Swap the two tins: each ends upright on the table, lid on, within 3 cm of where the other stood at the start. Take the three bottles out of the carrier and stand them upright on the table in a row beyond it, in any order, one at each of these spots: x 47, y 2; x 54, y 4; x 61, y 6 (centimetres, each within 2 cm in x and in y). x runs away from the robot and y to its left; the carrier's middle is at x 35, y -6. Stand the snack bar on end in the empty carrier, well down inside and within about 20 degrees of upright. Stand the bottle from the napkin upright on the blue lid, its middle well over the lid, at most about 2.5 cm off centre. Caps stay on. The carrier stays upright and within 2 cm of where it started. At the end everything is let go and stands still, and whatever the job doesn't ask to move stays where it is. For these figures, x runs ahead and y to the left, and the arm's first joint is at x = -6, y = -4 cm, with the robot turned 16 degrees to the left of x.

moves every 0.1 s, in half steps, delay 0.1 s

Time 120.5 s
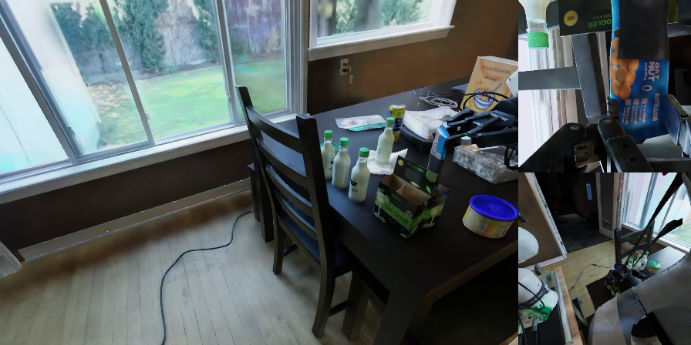C533 R594568372405531499500495400039e626459297

R508488515508504500490
R503492513
R498496508
R497498505
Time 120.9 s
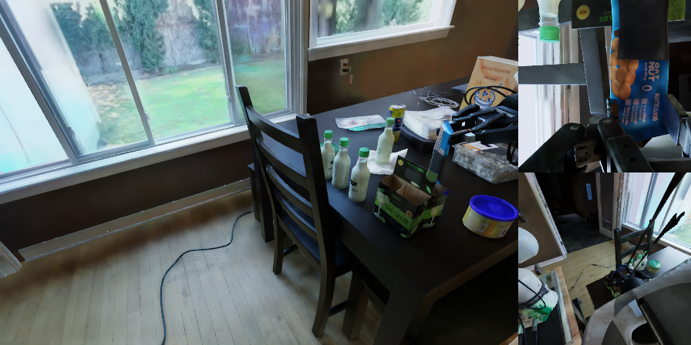C533 R595566373405532502498500400039e626459296

R497500503
hold
hold
hold
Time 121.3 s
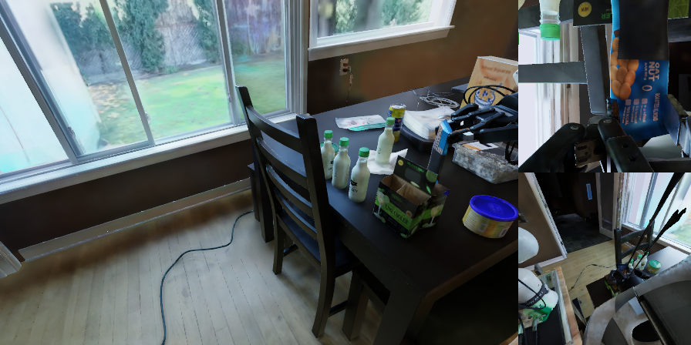C533 R595566373405531502498500400039e626459296

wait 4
R494506498
R489512493
R488518491
R487524488
R490530491
R493532494
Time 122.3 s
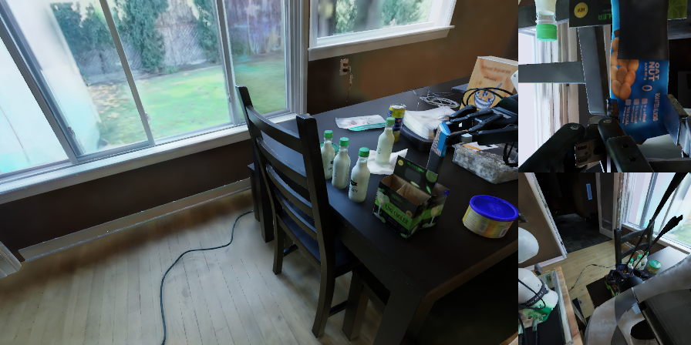C533 R594567372405530501498499400039e626459297

R495532497
R497534497
R497534495
R497534495
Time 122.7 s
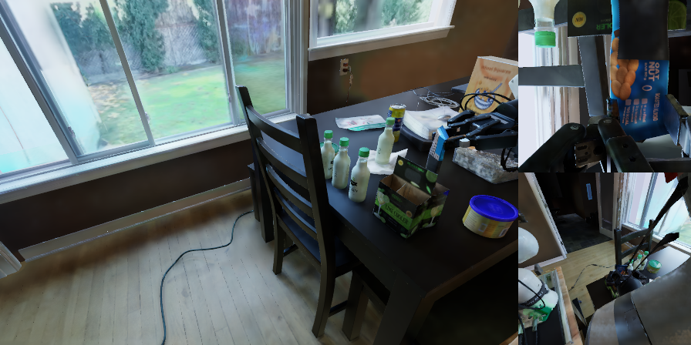C533 R594570372404529502498499400039e628460298

R497528495
R497524495
R497520495
R497518495
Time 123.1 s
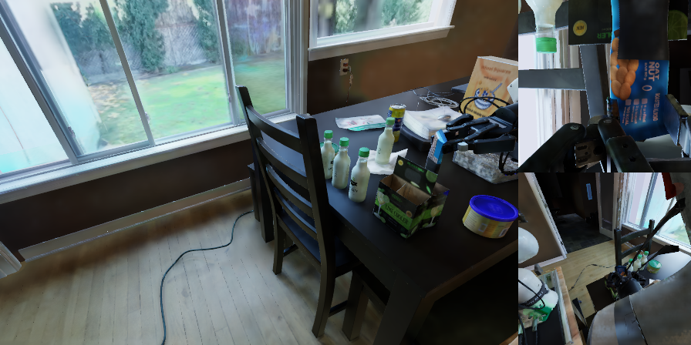C533 R593571372404529502498499400039e629461299

R497518495
R497516495
R497514495
R497510495
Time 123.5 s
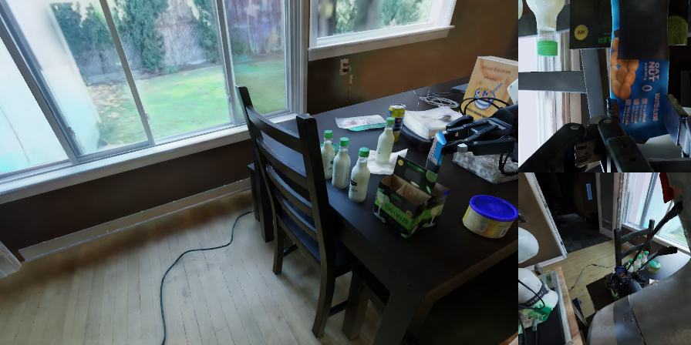C533 R594572372405530503497500400039e629461299

R497506495
R499504498
hold
hold
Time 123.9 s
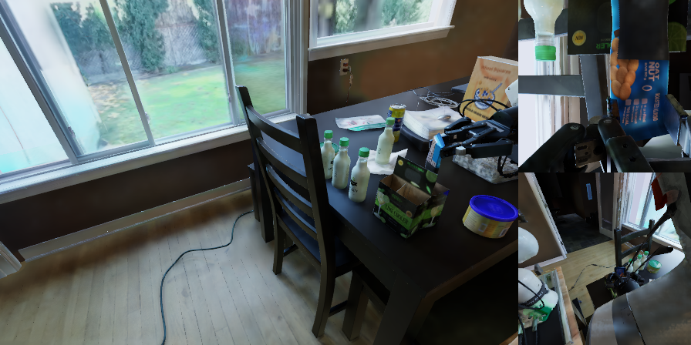C533 R593573372405531502498500400039e629461299

hold
R503498497
R503498497
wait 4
R500516500
R499536502
R499554504
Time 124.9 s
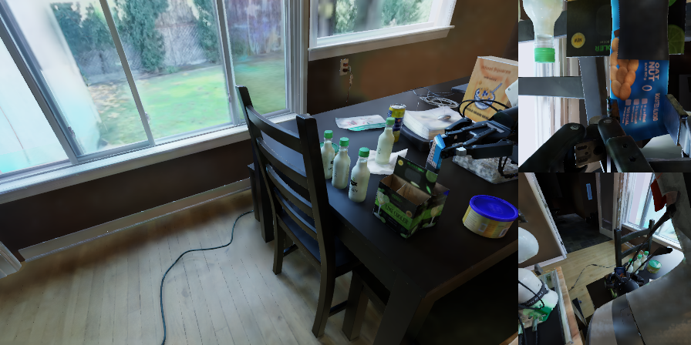C533 R593574372405532502498500400039e630461300

R499568504
R499572504
R500568506
R502558509
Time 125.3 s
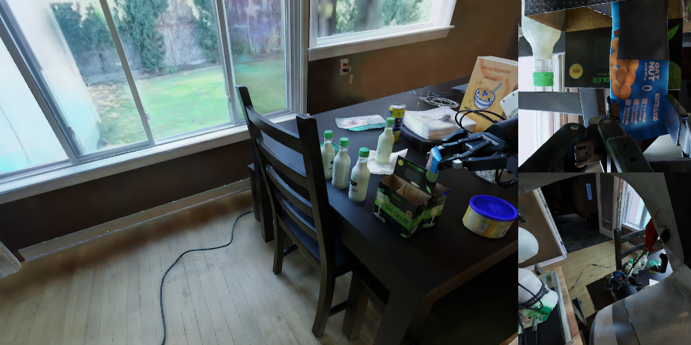C533 R593582371406533502498500400039e633463302

R503548511
R503538511
R503532513e546532514
R503528511e545530510
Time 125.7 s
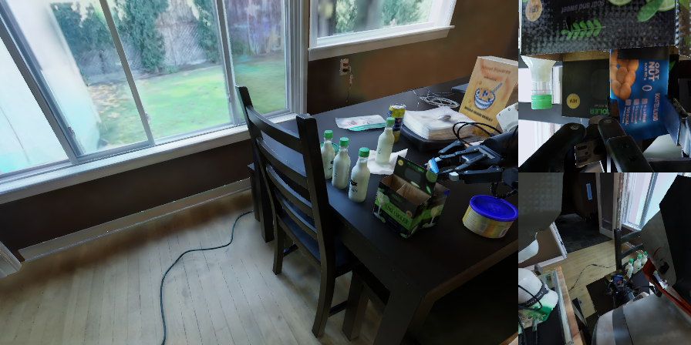C533 R593589370405532502498499400039e637467305

R503522513
R503520513
R505520512
R503518511
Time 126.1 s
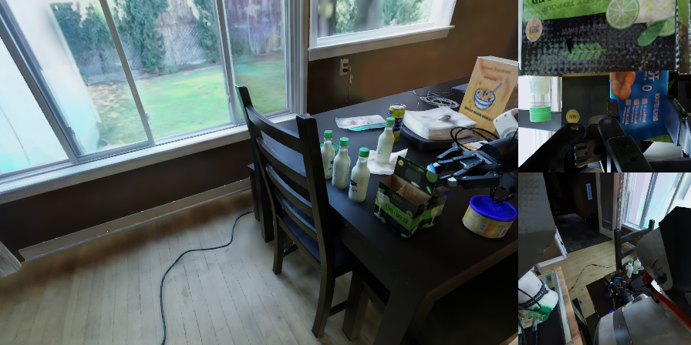C533 R594592370406533501499499400039e640469306

R503512511
R503508513e536522497
R503504513e534518497
R503502513
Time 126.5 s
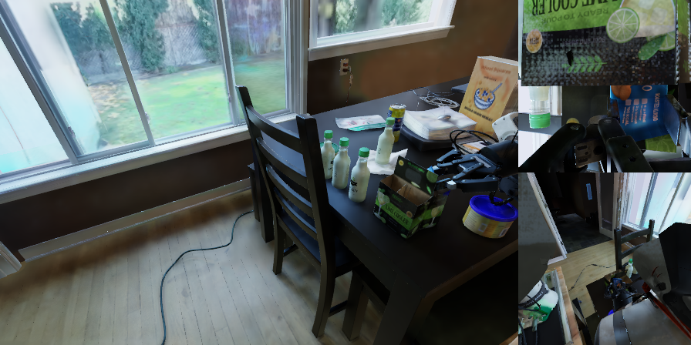C533 R594594370406533501499499400039e642470307

R503500513501502504490
R501500513
R501500513
R500502508
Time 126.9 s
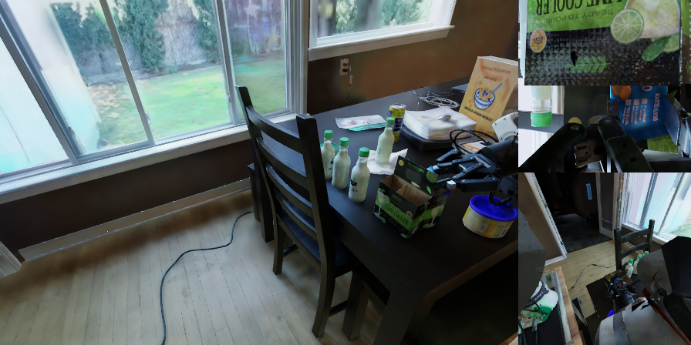C533 R594593371405532501499501400039e644471306

R501502504
hold
hold
hold
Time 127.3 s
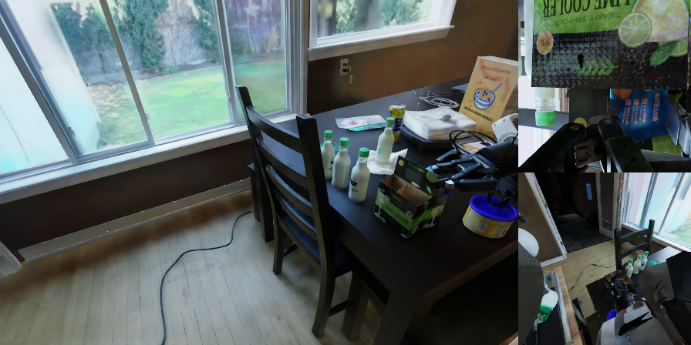C533 R594594372405531502498500400039e645472306

hold
hold
hold
hold
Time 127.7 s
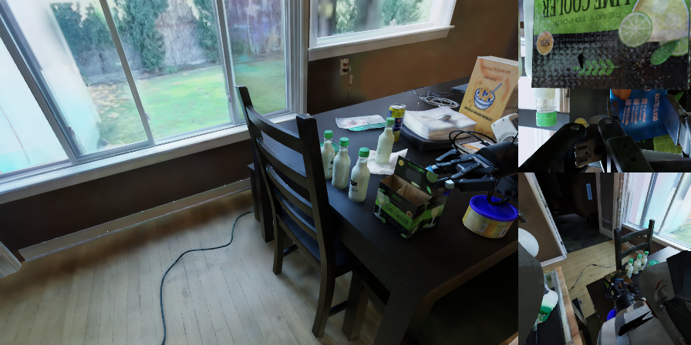C533 R594594372405531502498500400039e646472306

R501498498500500500518
R501498498500500500518
R501498498500500500518
R501498498500500500509
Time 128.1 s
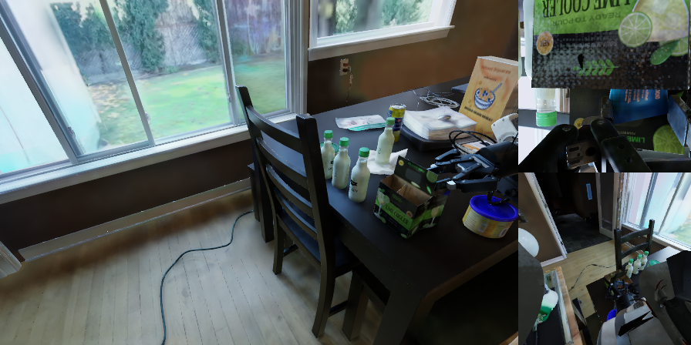C533 R594594372405531502498500400051e646472306

hold
hold
hold
hold
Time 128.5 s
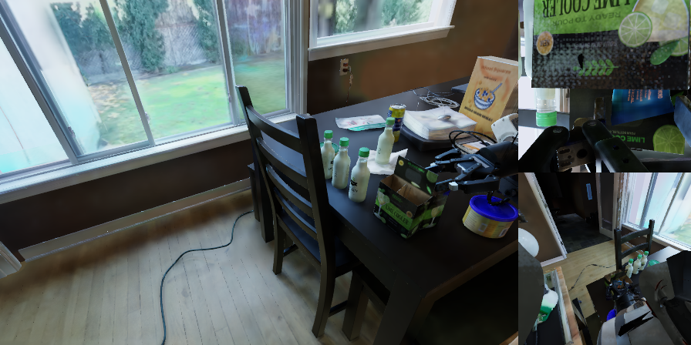C533 R594594372405531502498500400056e646472306

hold
hold
hold
R517482498
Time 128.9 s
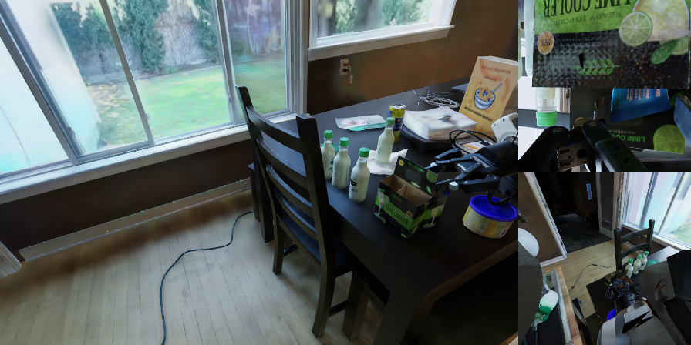C533 R594594372405531502498500400056e645471305

R536466497
R553450504500500492500
R565440513500500484500
R556440538499500473500
R541446557499498465500
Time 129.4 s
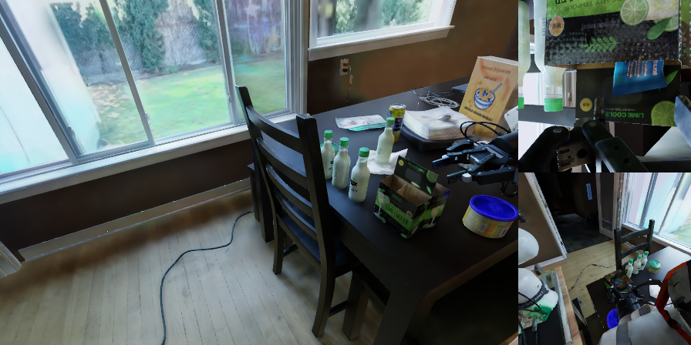C533 R601588373406535503497500400056e642468303

R521456574498498460500
R506468585497496456500
R496482592498498454500
R492488597499498456500
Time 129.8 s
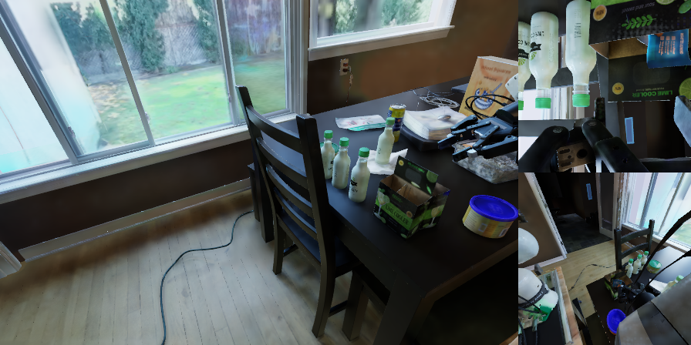C533 R606581385416555502498500400056e632463301

R494492598499500456500
R498494601499500458500
R500494601501502459500
R499492603501502459500
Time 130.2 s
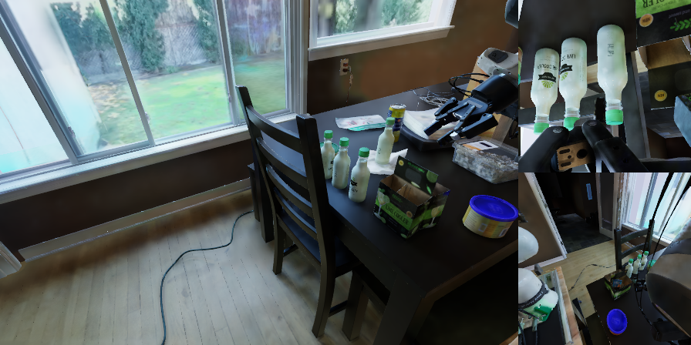C533 R605579396429570500499499400056e626461302

R497492605501502459500
R496494607500502461500
R495496611500502461500
R496500613500502463500
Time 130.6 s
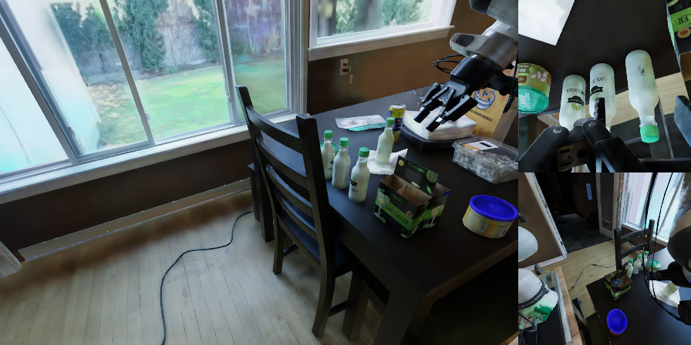C533 R604575410450587500499500400056e622462306

R498504615499502465500
R497508617501502465500
R499512620501502465500
R497516619501502467500
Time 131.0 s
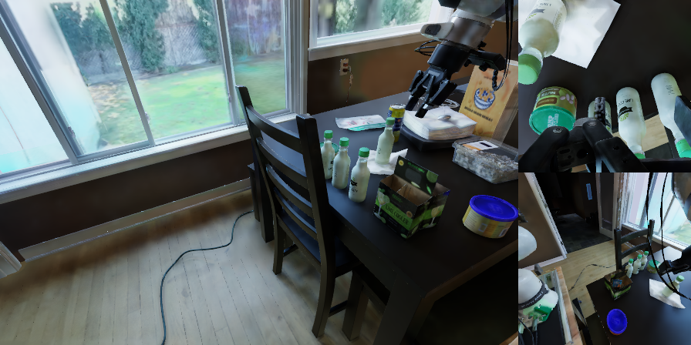C533 R605572424470595500499500400056e620464312

R496520592500502477500
R497526582497502481500
R499530572495502482500
R500530568495502482500
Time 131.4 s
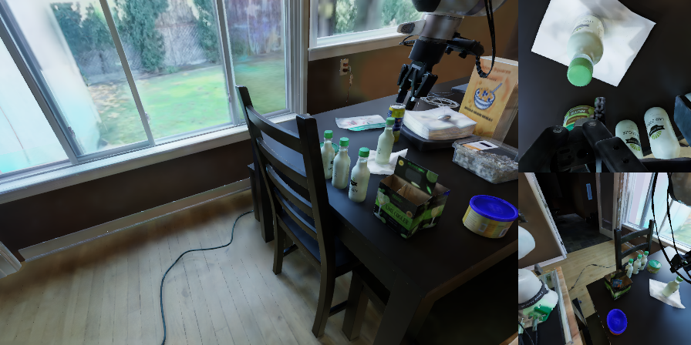C533 R604571435484599502498502400056e618469319

R496530559495502486500
R495538548495500488500
R498542539495500488500
R497546532496500491500
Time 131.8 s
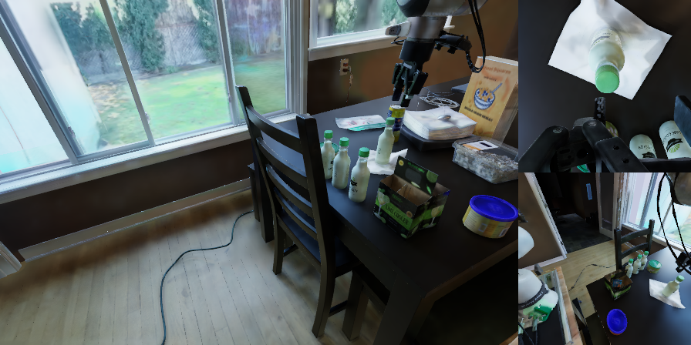C533 R604572441493600501498501400056e617473324

R497546528496500491500
R497544526496500493500
R497544526496502493500
R495542526496502493500
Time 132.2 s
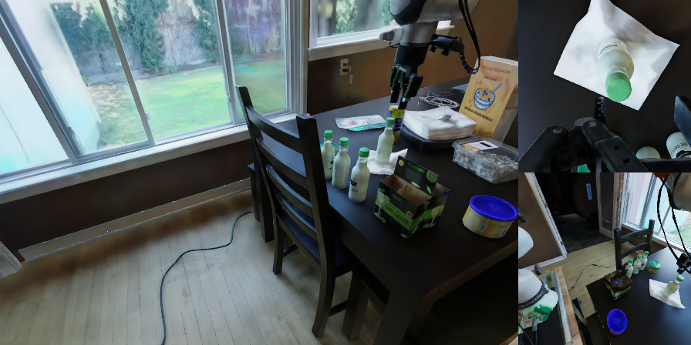C533 R605574443497600501498501400056e616475327

R494540521495500495500
R493536517
R494532513
R497528510
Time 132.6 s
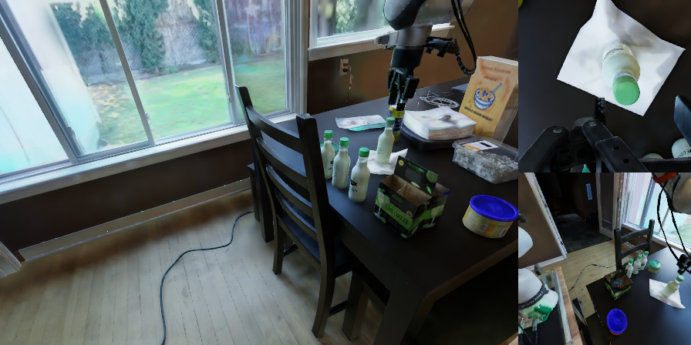C533 R604576445500600501498501400056e615477329

R497528510
R497526510
R496520507
R497510505
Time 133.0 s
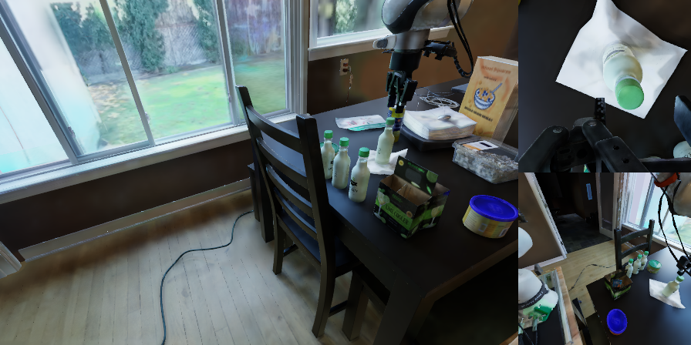C533 R604579445500600500498500400056e615478330

hold
R500494500
R501492498
R501496496
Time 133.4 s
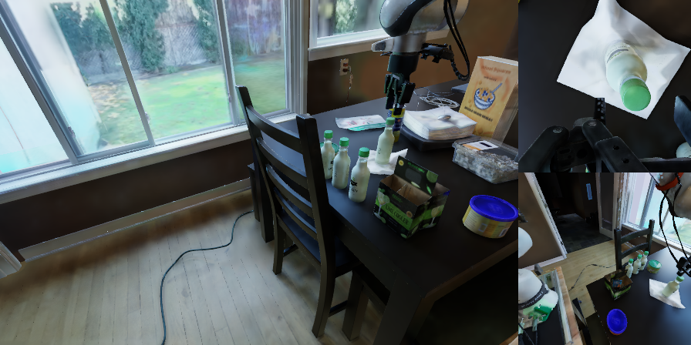C533 R604580446500600499498499400056e615480332

R502498494
R502498494
R502498494
R502498494
R502498494
R502498494
R500512494
R499524496
R499536496
R498542499
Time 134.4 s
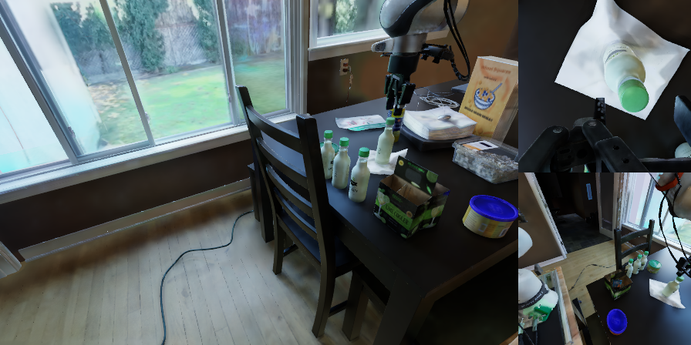C533 R604581445500600498498498400056e615480332

R498546508
R497548512
R496542515
R496536515
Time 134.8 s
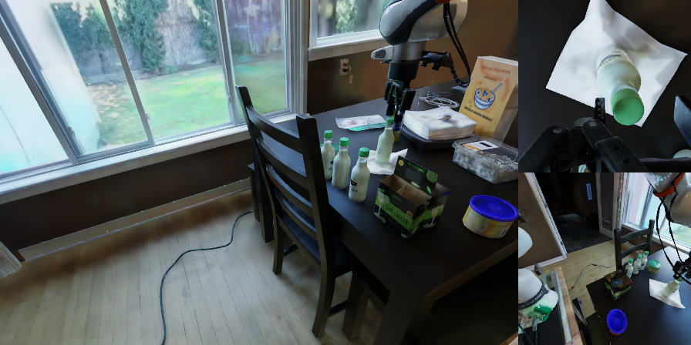C533 R604586444500600497498497400056e615481332

R496526515506502502500
R496518515506502502500
R496514515506500502460
R494512515506500502460
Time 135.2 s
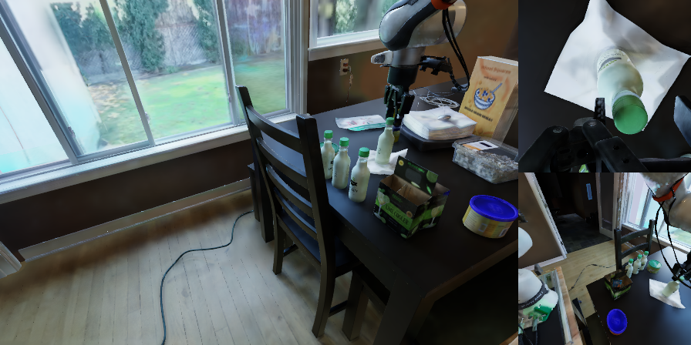C533 R605588444500600497498497400053e615481333

R494512515506500502462
R494512515506500502471
R495512511504500501480
R496510507502500501488
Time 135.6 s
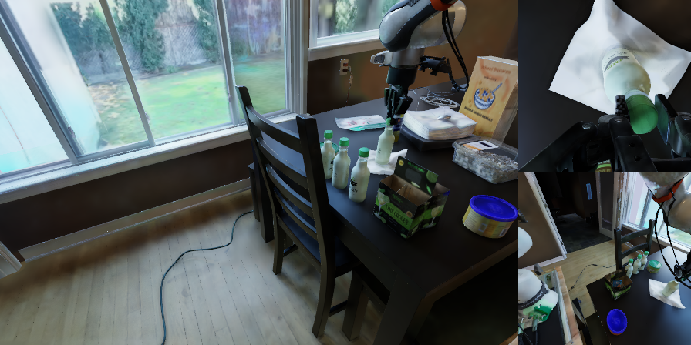C533 R604588445500600499498499400026e615482333

R497510505502500501489
R498510506500500500489
R499510504
R499510504
R499510504
R499510504
R499492504
R499474504
R499458504
R499440504
R501442502
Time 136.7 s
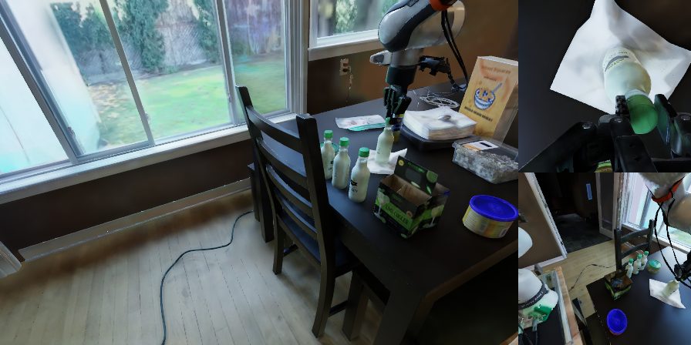C533 R604588446500600500498500400026e615482333

R501446498
R500452492
R501458488
R499458487
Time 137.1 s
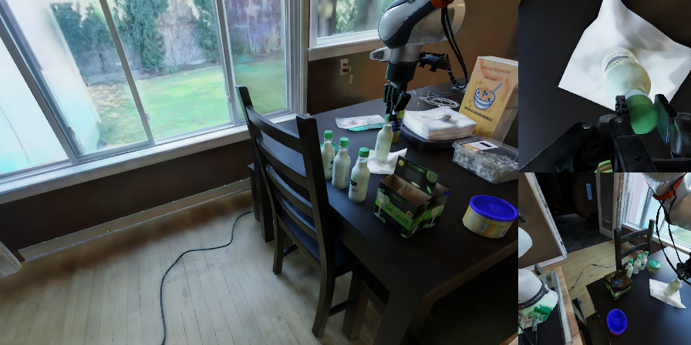C533 R604585447500600501498501400026e615481333

R499462487
R497474489
R496488493
R497502495
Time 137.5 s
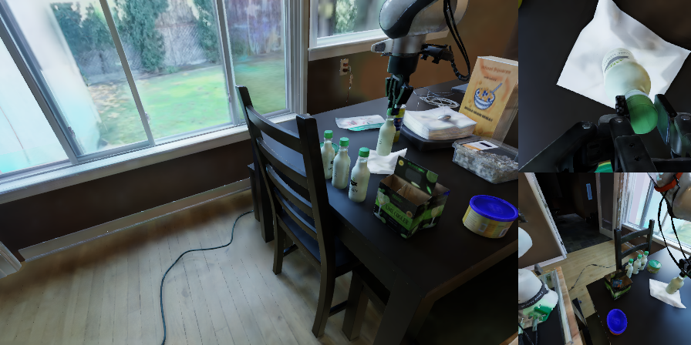C533 R604580446501600500497500400026e614480332

R499508498
R500510500
R502510501
R502508501
R502508501
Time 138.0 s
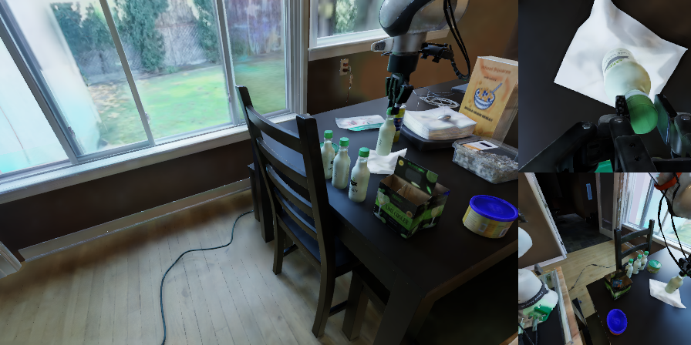C533 R604580446500600499498499400026e614479332

R501504502
R503502503
R503500503
R501500504
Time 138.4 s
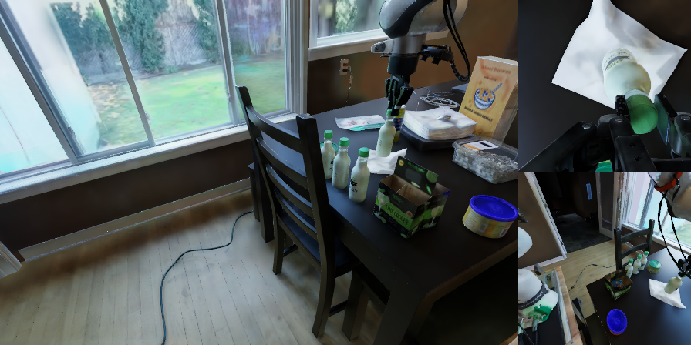C533 R604581445500600499498499400026e614480332

hold
R499500504
R497500503
R497500503
hold
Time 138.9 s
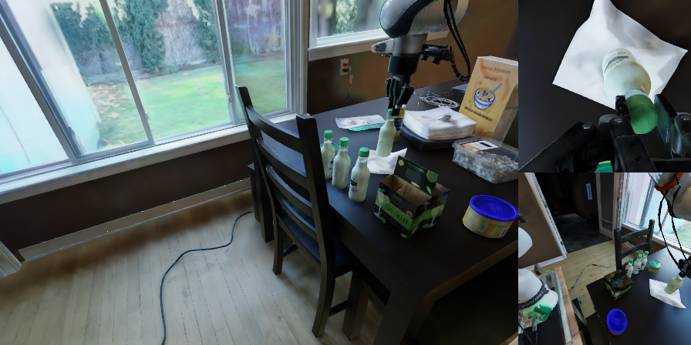C533 R604581446500600499498499400026e615480332

hold
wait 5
R508494477
R516490455
R526484428
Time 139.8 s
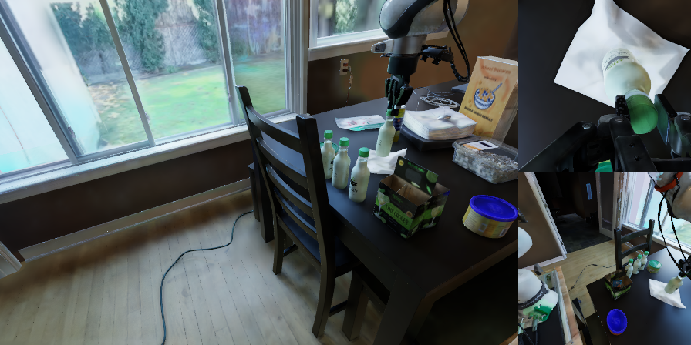C533 R604582445499600499498499400026e615478330

R533474407
R536468396
R536464390
R535466387
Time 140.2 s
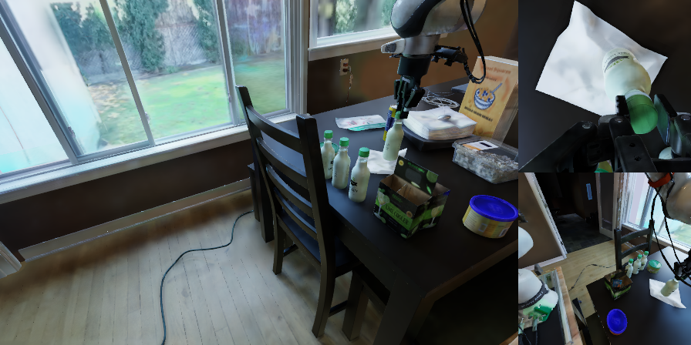C533 R608580437498600499498499400026e616473325

R535468387
R535468387
R535470387
R534468389
